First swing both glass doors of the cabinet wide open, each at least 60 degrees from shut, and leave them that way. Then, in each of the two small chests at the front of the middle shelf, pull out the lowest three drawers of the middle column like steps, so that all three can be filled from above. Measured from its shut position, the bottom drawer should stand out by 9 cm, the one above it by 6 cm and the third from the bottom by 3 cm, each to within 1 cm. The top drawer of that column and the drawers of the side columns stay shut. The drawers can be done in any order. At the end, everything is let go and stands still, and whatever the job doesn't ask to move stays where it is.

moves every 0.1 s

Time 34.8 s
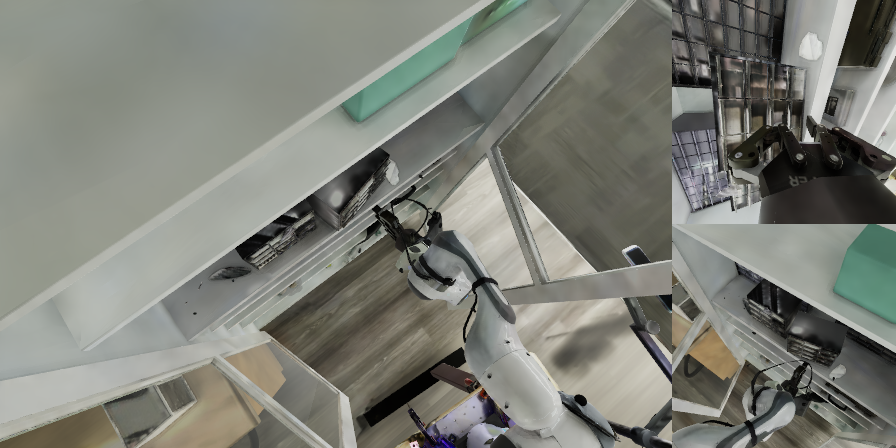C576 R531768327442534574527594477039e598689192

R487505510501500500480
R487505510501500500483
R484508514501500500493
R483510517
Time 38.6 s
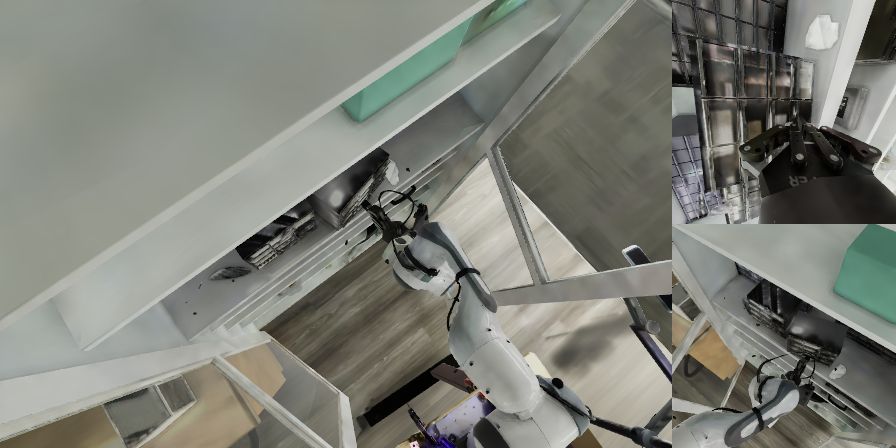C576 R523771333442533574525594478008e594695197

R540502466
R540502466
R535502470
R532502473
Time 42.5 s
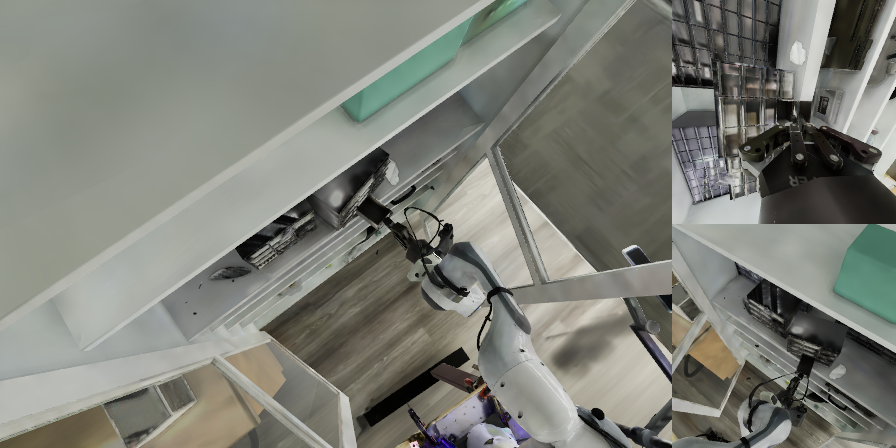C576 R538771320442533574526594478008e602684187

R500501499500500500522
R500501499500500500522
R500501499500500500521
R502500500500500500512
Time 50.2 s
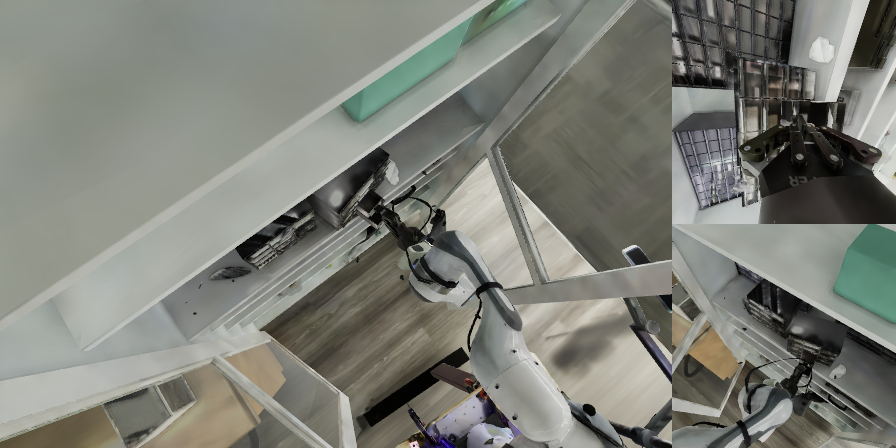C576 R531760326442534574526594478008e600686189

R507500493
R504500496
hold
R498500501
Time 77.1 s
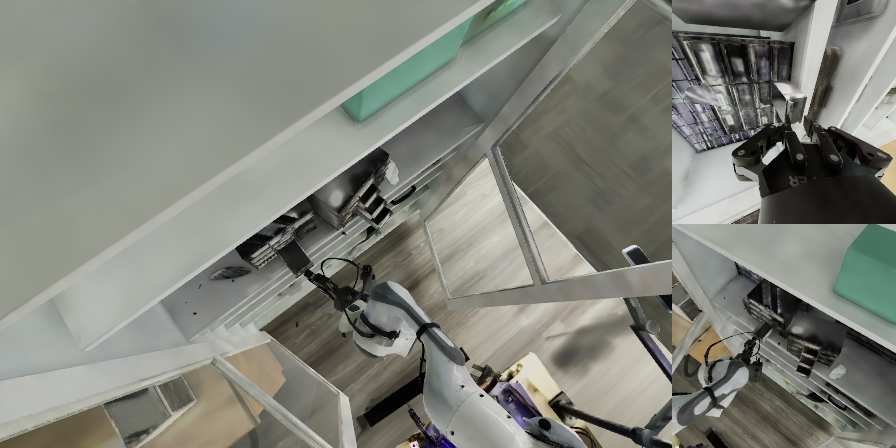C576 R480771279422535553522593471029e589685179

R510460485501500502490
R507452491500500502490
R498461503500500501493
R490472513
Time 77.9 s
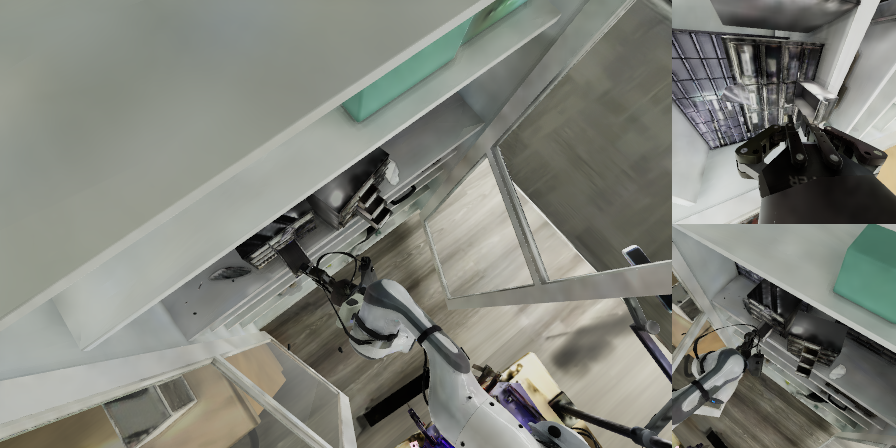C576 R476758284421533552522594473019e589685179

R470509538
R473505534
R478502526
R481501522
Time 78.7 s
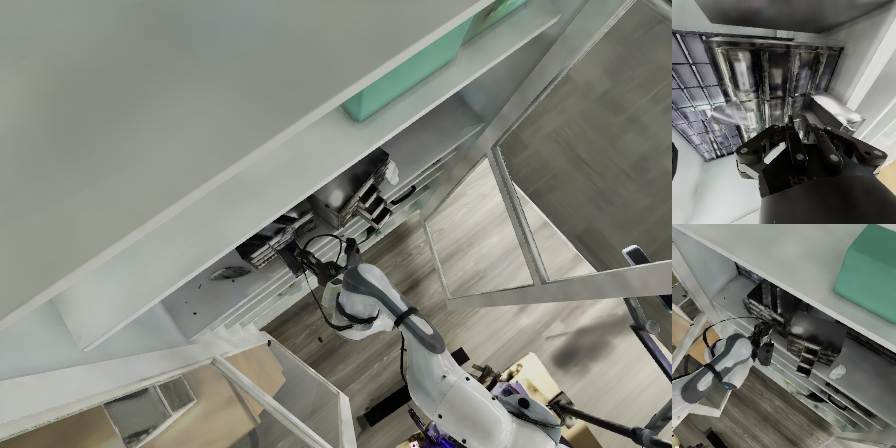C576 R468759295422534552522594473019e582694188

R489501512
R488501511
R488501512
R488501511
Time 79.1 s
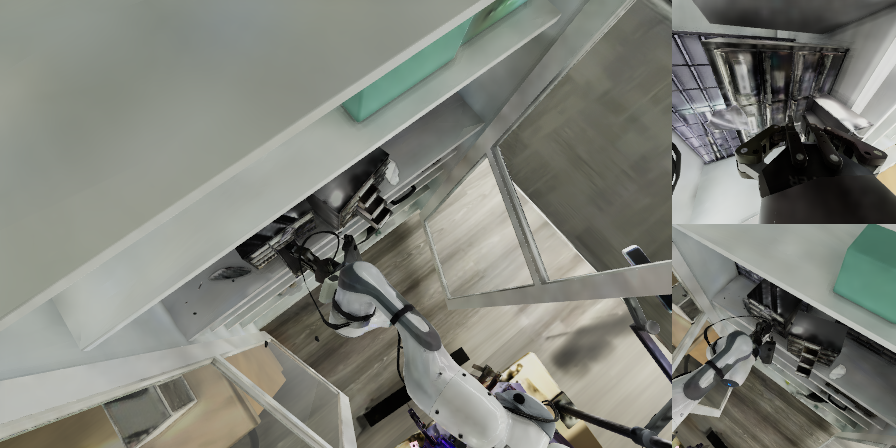C576 R467759297422534552522594473019e581696189

R490502509
R492502507
R493502505
R494501504
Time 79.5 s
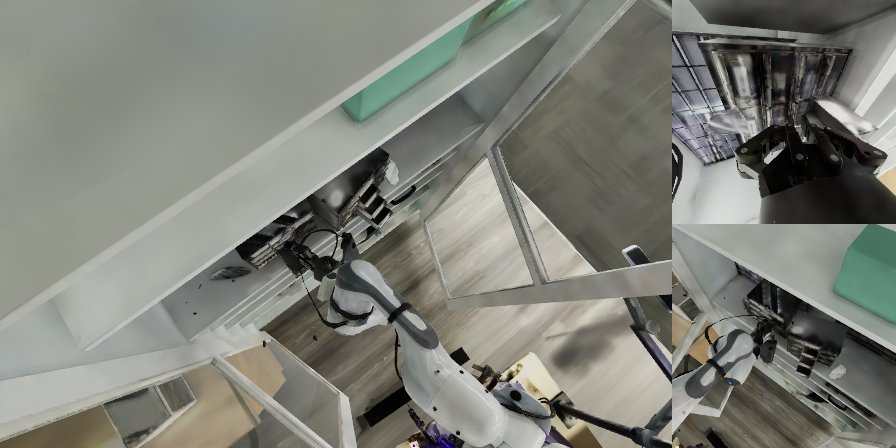C576 R466760298422534553522594472019e580697190

R494501504
R494501503
R496501502
R498501501
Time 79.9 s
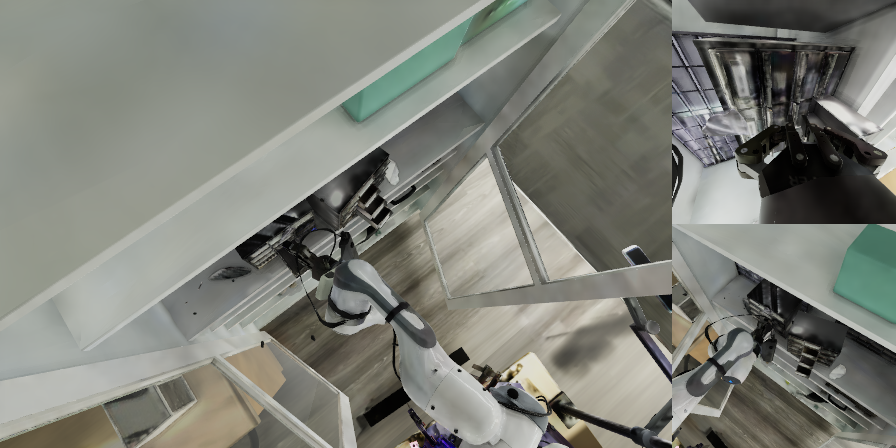C576 R465760299422534553521594472019e579699191

R498500501
R498500502
R498500502
R498500501500500501480
R498500501500500501480
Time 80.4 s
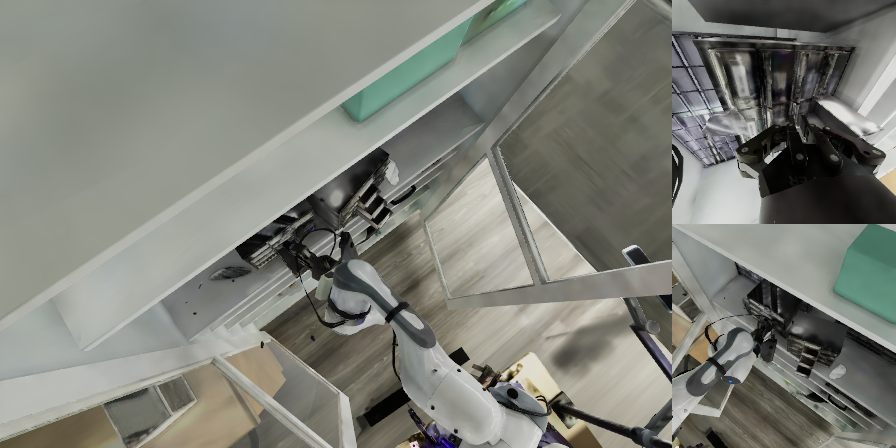C576 R465760299422534553521594472012e579699191

R499500501500500501483
R500502500500499501492
R500502500500499500492
R500502500500499500492
hold
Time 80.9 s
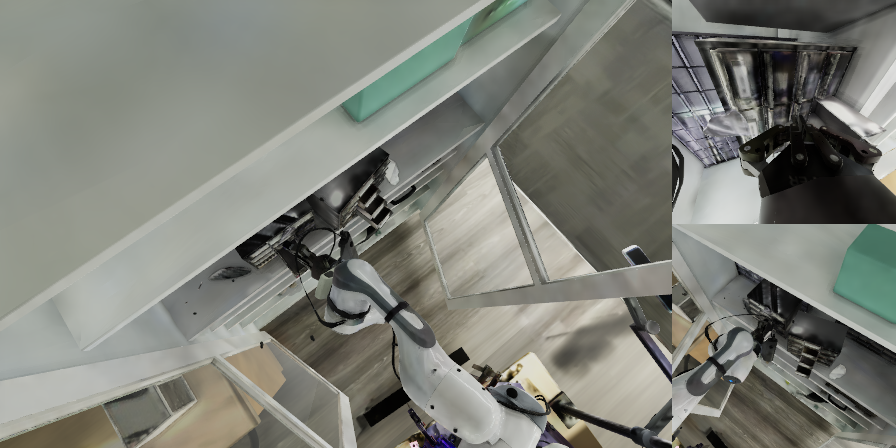C576 R464759299422533553521594472008e579699191

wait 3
R507501490
R513501483
R517501477
R520501473
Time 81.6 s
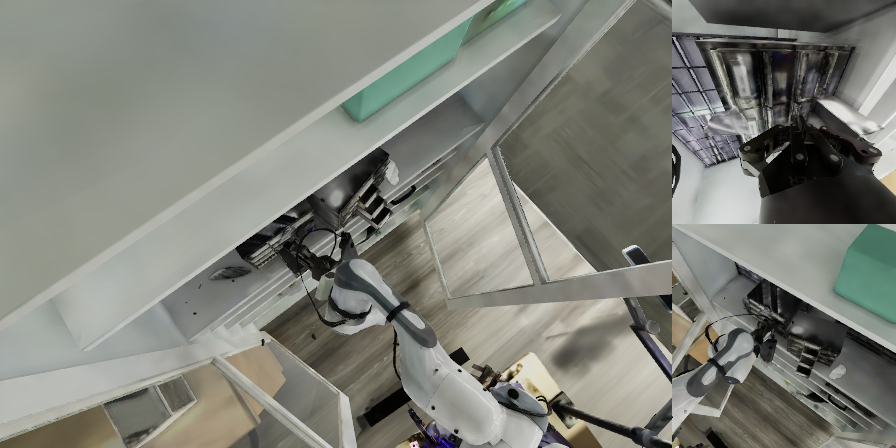C576 R465759299422533553520594472008e580698190

R522501471
R522501471
R521501472
R519501474
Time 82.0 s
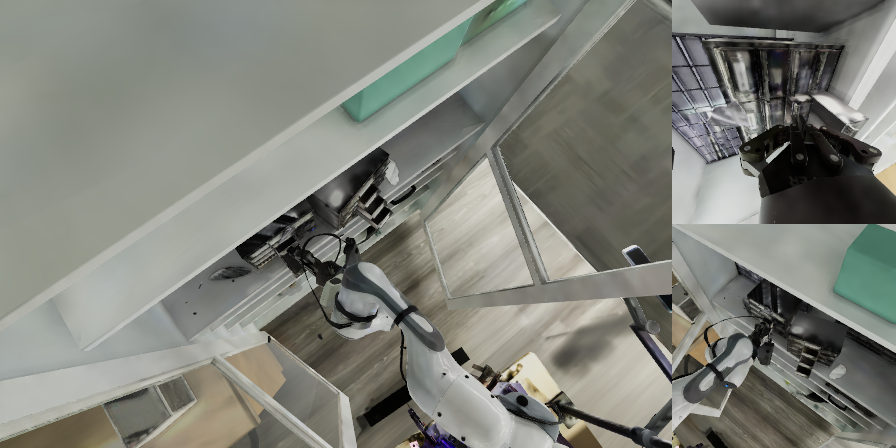C576 R468759295422533553520594471008e582695188

R519501475
R518501476
R518501476
R516501479
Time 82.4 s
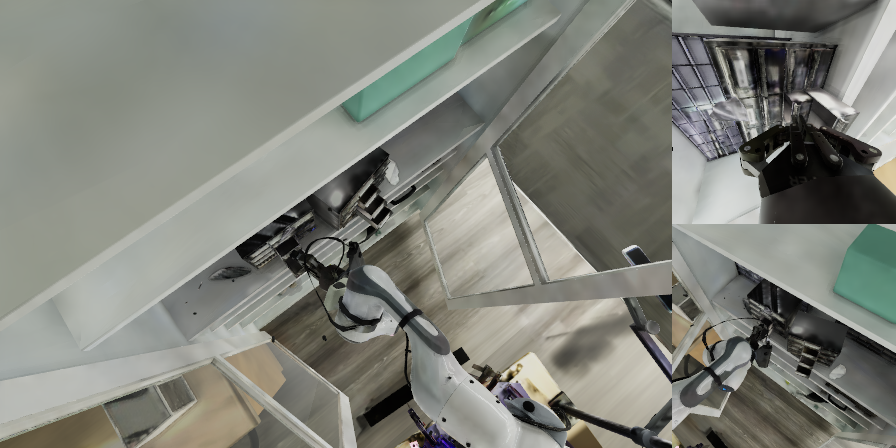C576 R470759292422533553520594471008e584692186

R514501481
R512501483
R511501485
R511501485
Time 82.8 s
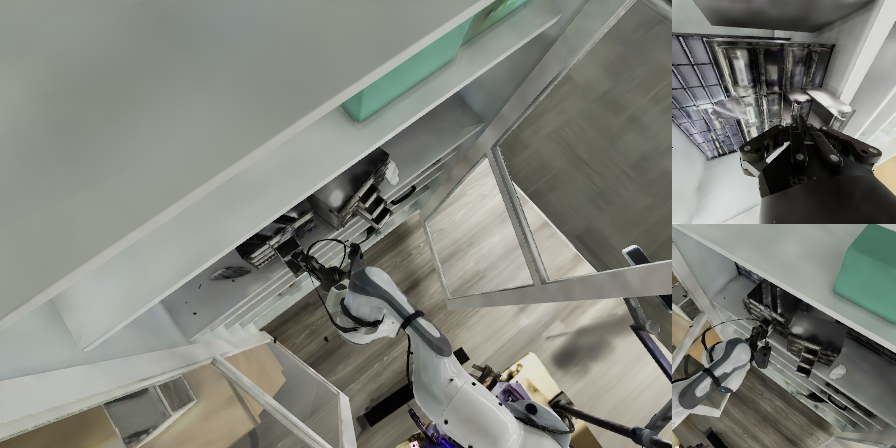C576 R471759291422533553520593471008e584691185

R511501486
R510501487
R508501489
R506501492
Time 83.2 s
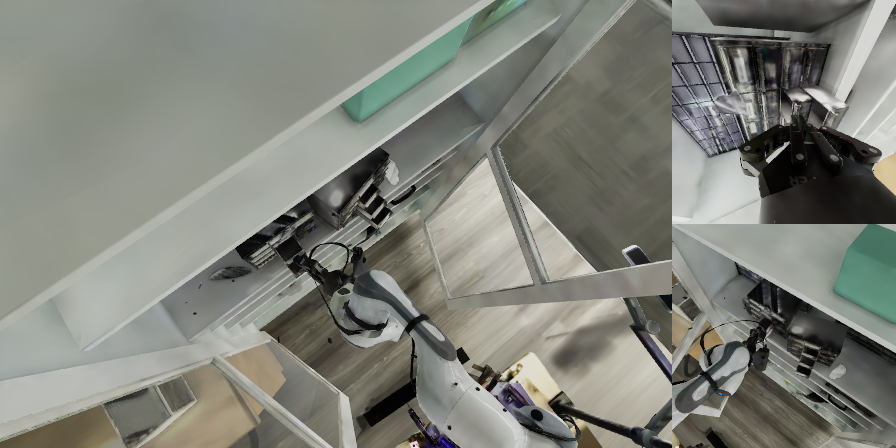C576 R473759289422533553521594472008e586689183

R503501495
R501501498
hold
R498501502
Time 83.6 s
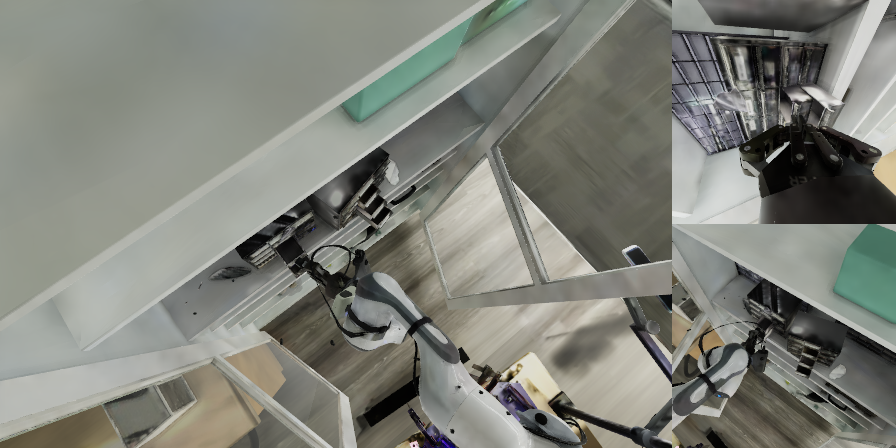C576 R474759287422533552521594472008e587688182

R498501502
R498500502
R498500502
R498500502
R498500502
R498500502
R498500502
R498500502
R498500502
R498500502
R498500502
R498500502
R498500502
R498500502
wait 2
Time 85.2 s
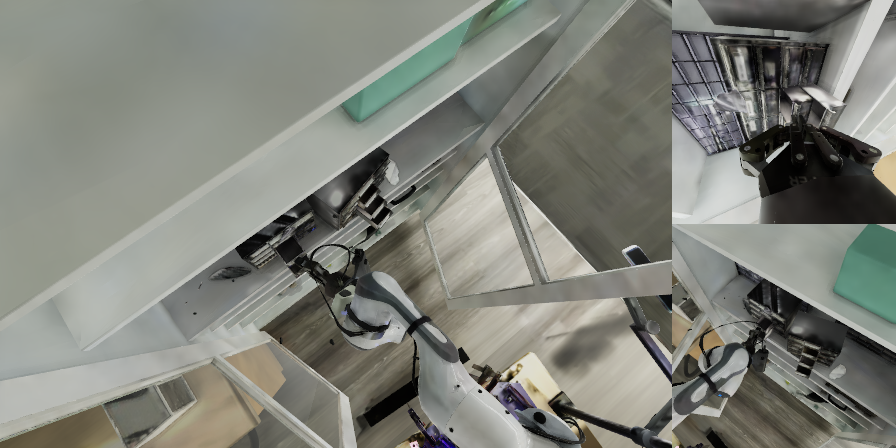C576 R473759288421533552521594472008e586688183

hold
hold
hold
hold
R501501499500500500522
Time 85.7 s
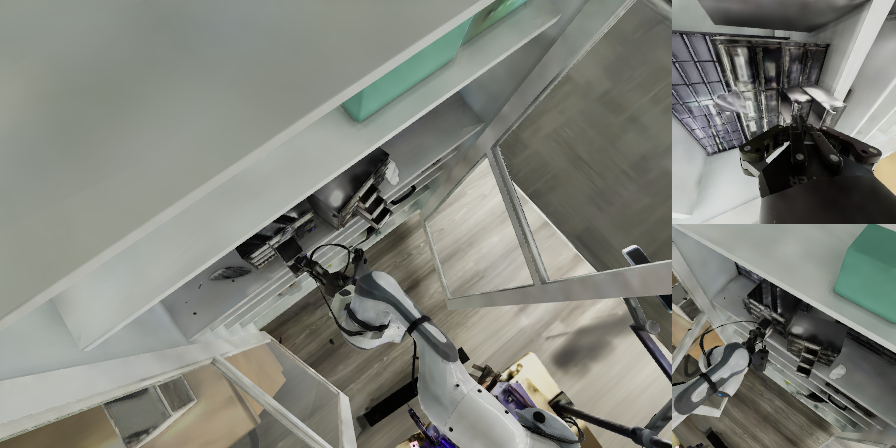C576 R473759288421533552521594472008e586689183

R501500499500500500522
R501501499500500500521
R503504499500501500512
R505506499
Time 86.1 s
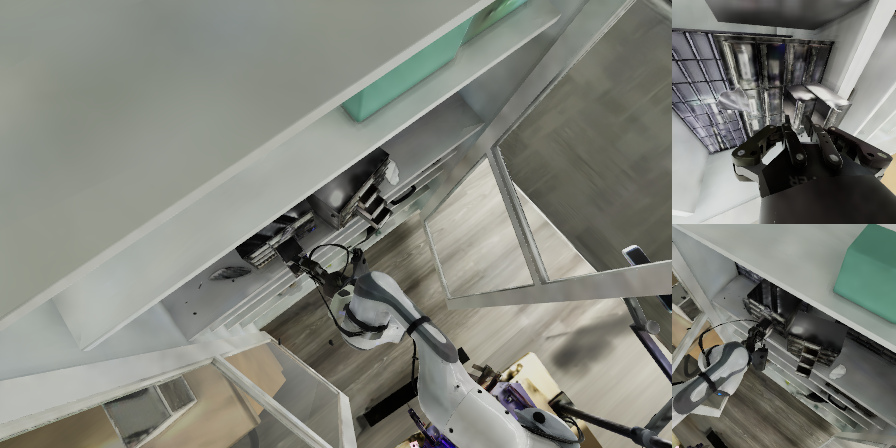C576 R472758288421532552520594473030e586689183

R505506500
R505506500
R504505500
R503503500
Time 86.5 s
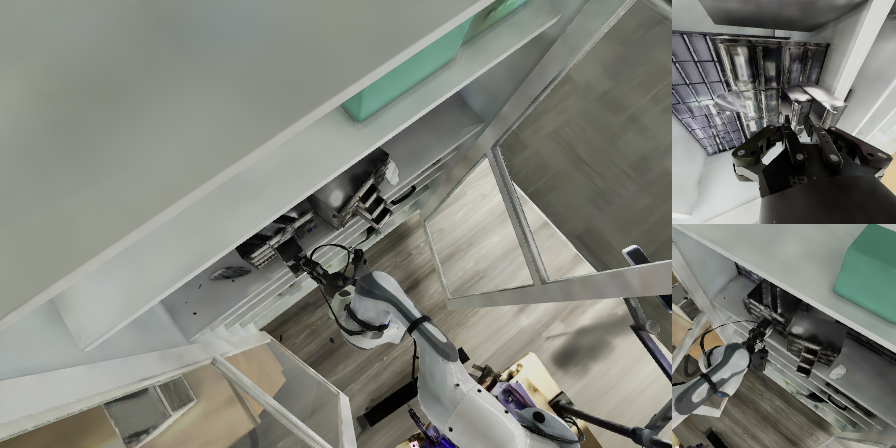C576 R473760288422533553521594472030e586689183

hold
hold
R500498499
R506497490
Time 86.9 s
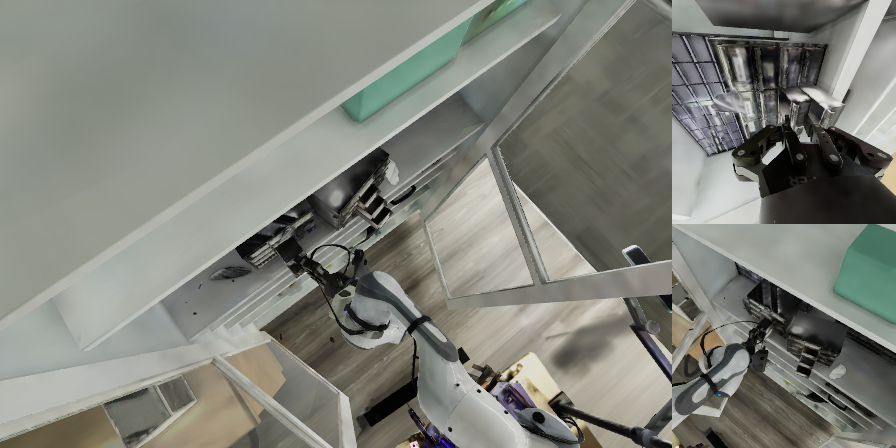C576 R473760288422533553521594472030e586688182

R513497482
R515488479
R515477479
R511462486501499501490
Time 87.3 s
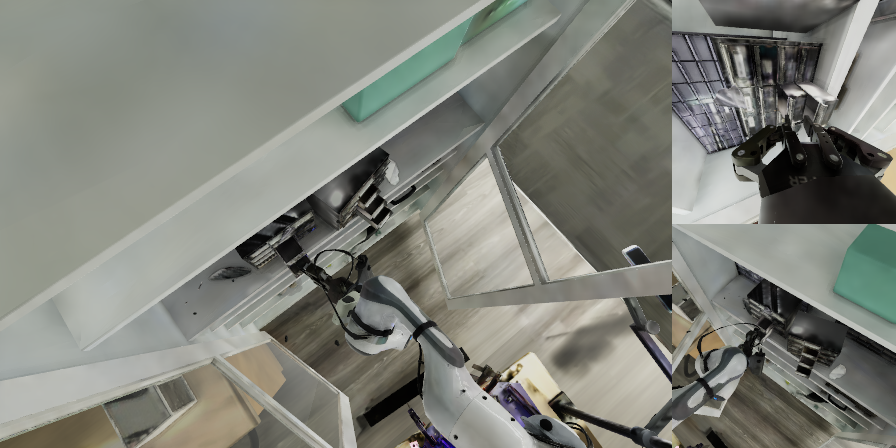C576 R476758284422533553521594472028e588686180

R507453491500499501490
R499463502499499500492
R491475512
R483490524
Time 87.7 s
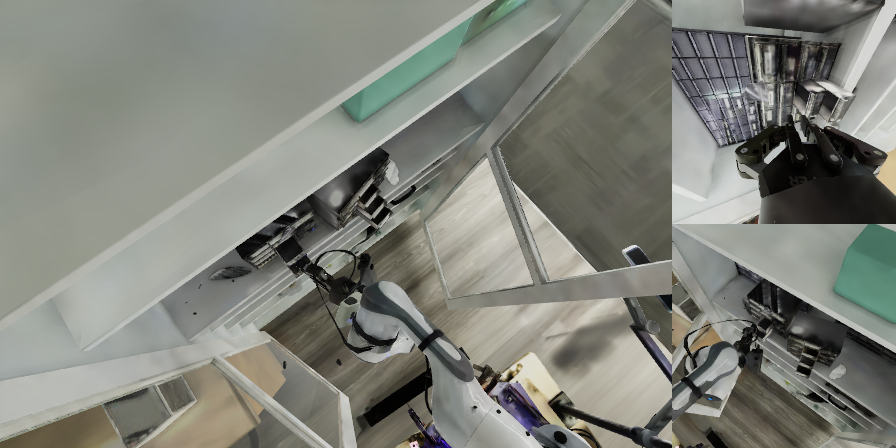C576 R476747284421532553521594474019e591684177

R478501531
R477508534
R479510531
R481507529
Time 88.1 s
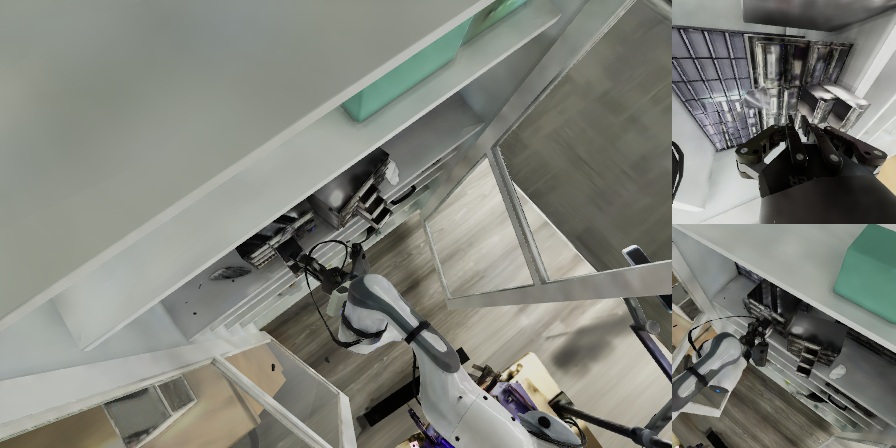C576 R471749290421532552522594474019e587688182

R484502526
R486498523
R488497520
R492497516
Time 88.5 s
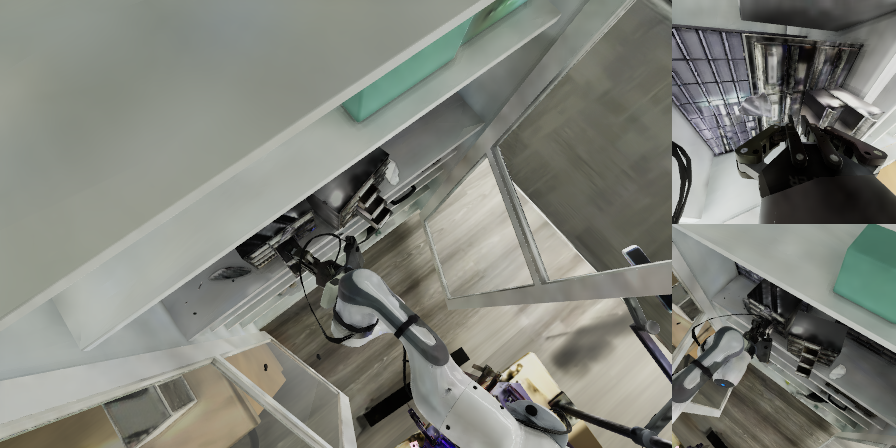C576 R467749294421533552522594474019e584692185

R493498515
R493499516
R492499516
R492499516
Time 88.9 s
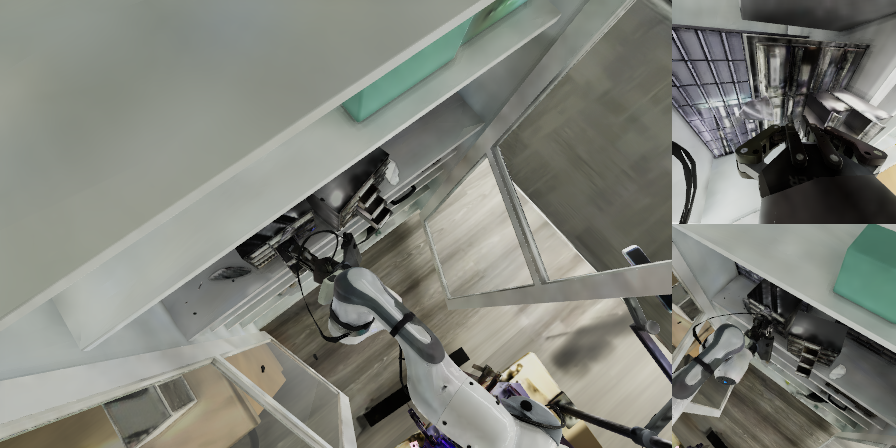C576 R466749296421533552522594474019e582694187

R494499514
R496499512
R497498510
R498498509
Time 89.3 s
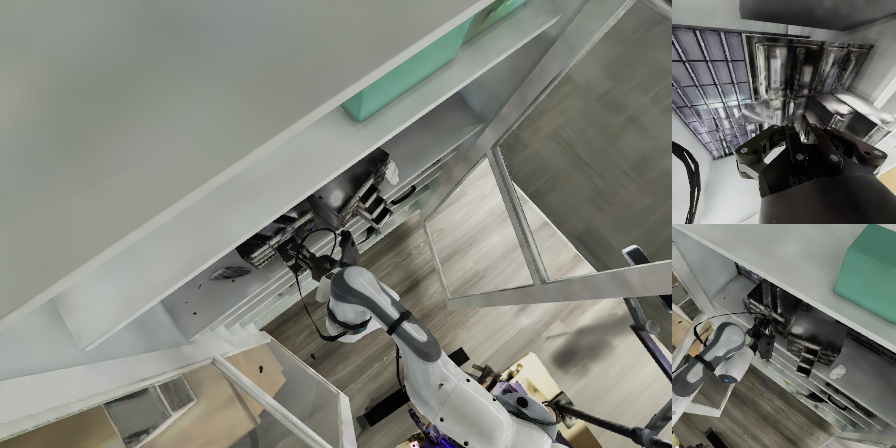C576 R465749297421533552522594474019e582695188

R499498508
R499498508
R499499507
R499500505
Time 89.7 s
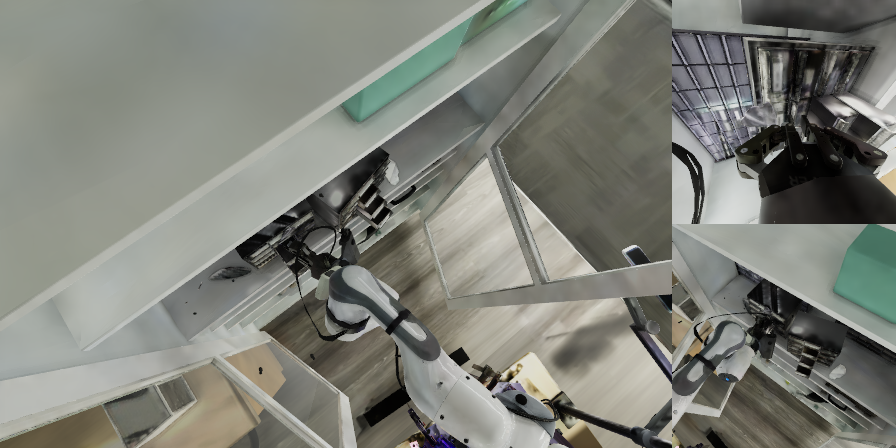C576 R465749299421533552521594472019e582696189

R499501503
hold
hold
hold
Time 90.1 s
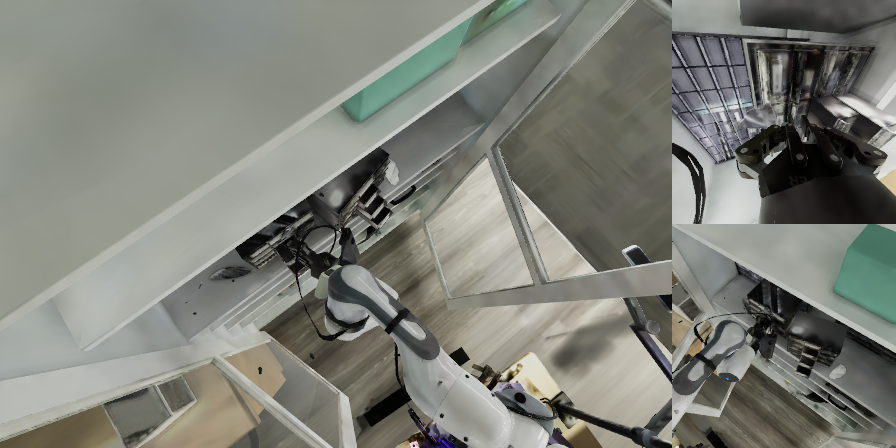C576 R465749299422533553521594472019e581696189

hold
R499500500501500500480
R499500500501500500480
R499500500501500500483
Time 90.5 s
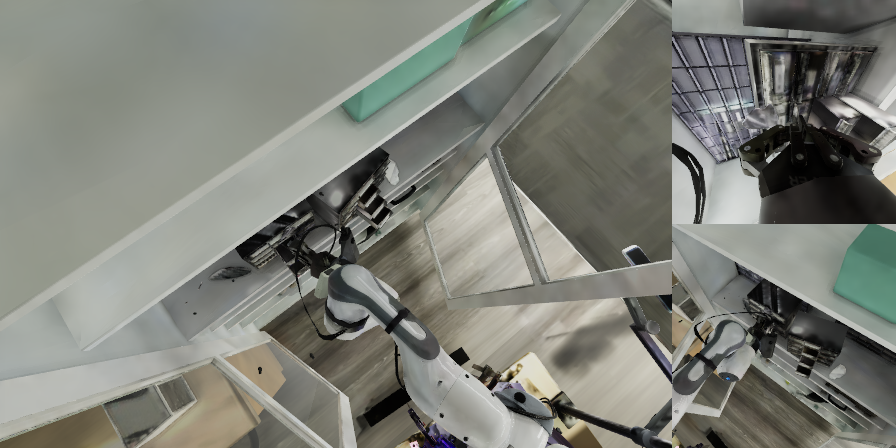C576 R464748300422533553520594472008e581696189

R500503499500500500492
R500503499500500500492
R500503499500500500492
R500503499
R500503499
R500503499
R500503499
R503502495
R506502491
R508502489
R510501487
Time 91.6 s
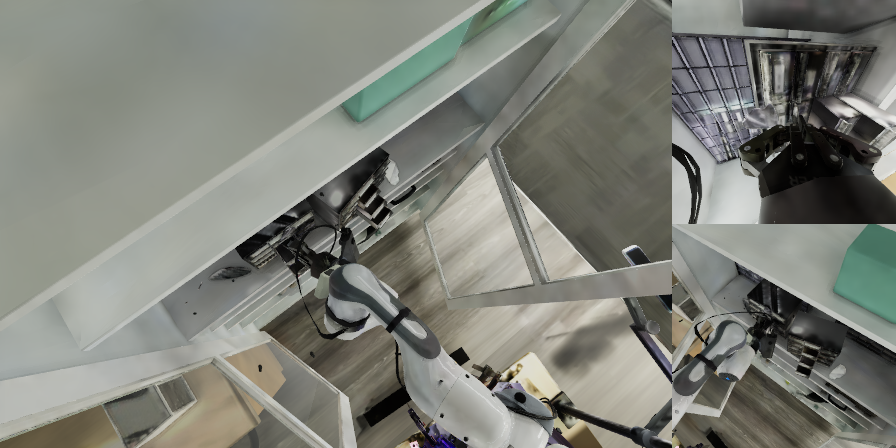C576 R465748299422532553520594472008e581696189

R511501484
R513501482501499499492
R513501483
R513501482
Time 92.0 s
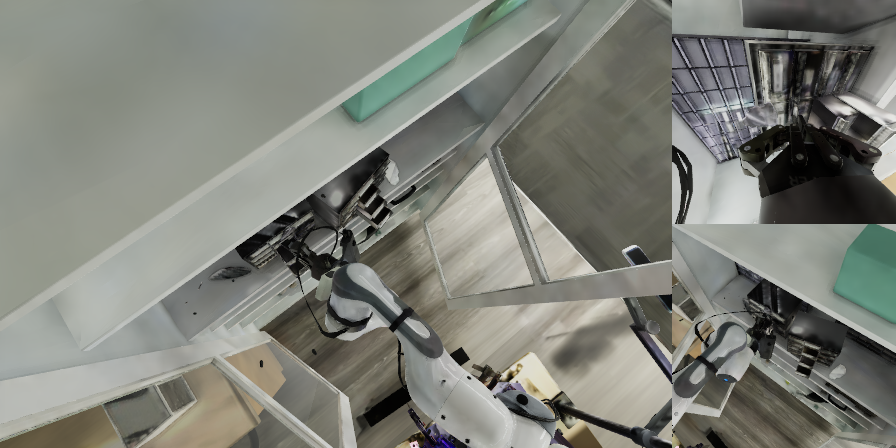C576 R465748299422532554519594472008e582695189

R513501482
R513501483
R512501484
R511501485
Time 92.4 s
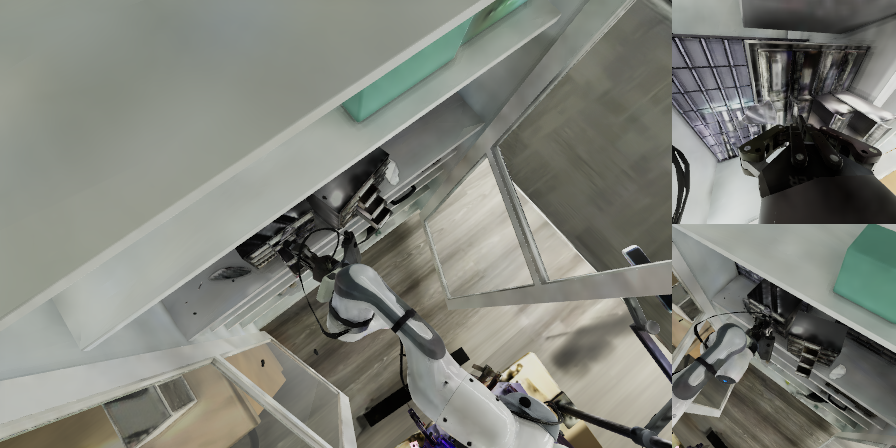C576 R466748297422532554519594472008e583694188

R510501486
R510501487
R509501488
R507501490
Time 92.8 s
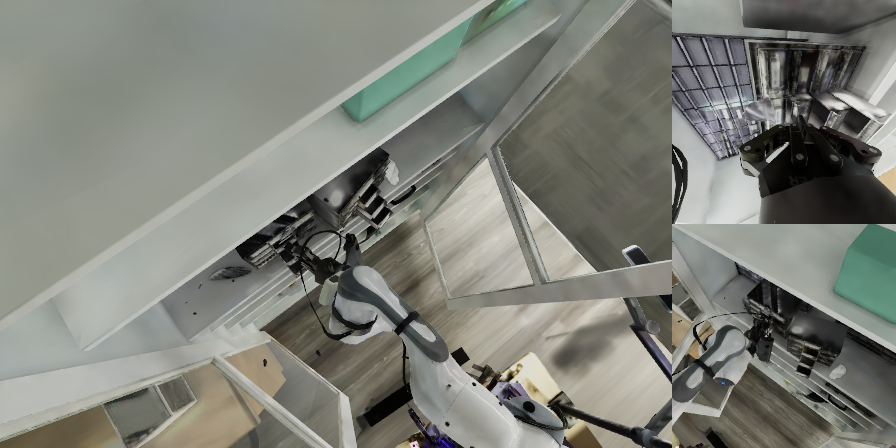C576 R468748295422532553520594473008e583692186

R505501493
R503501496
hold
hold
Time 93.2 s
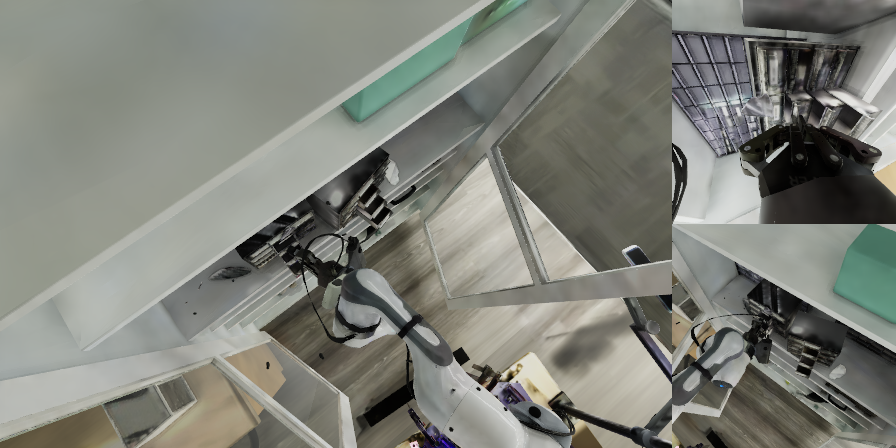C576 R469748294421532553521594473008e585691185

R498501502
R498501502
R498501502
R498501502
R498501502
R498501502
R498501502
R498501502
R498501502
R498501502
R498501502
R498501502
R498501502
R498501502
R498501502
hold
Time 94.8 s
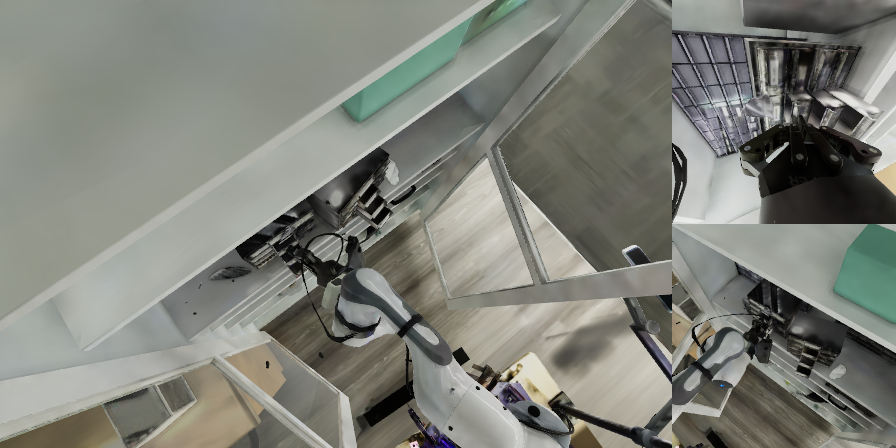C576 R469748294421532553520594473008e585691185

hold
hold
hold
hold
hold
